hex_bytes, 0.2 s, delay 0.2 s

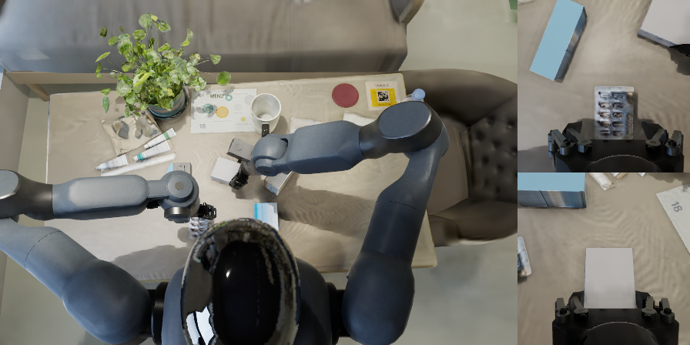R -66 1250 397, -35 93 12, 33 0 95, 68. L -173 1204 246, 0 100 -1, 100 0 5, 85. Camera 1267, 1 95 31, 100 -1 0

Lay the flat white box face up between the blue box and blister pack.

8307FA76A7FF7FC7FF62C8008008008008008002BE
